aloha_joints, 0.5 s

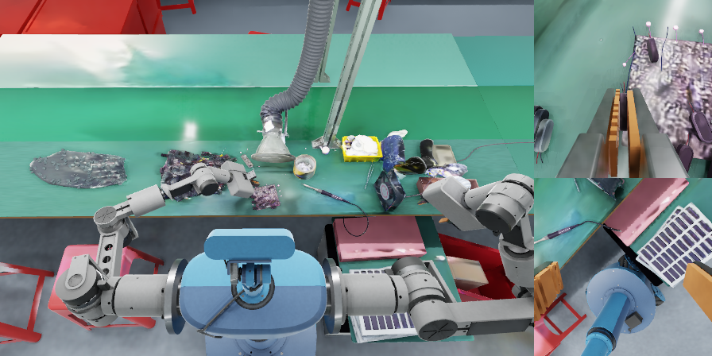R joints 64 6 -115 -58 -128 -92, 220 -486 343, 27 4 -96, -66 -72 -22, 68. L joints 13 78 -72 -87 42 12, 481 15 37, 25 -62 -74, -93 -37 0, 4. Camera -132 -26 1128, 51 0 -86, 0 -100 0
[0.220, 1.362, -1.251, -1.516, 0.740, 0.211, 0.06, 1.111, 0.108, -2.015, -1.015, -2.228, -1.608, 1.00]

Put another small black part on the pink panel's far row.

[0.259, 1.386, -1.267, -1.441, 0.725, 0.155, 0.01, 1.111, 0.108, -2.015, -1.015, -2.228, -1.608, 1.00]
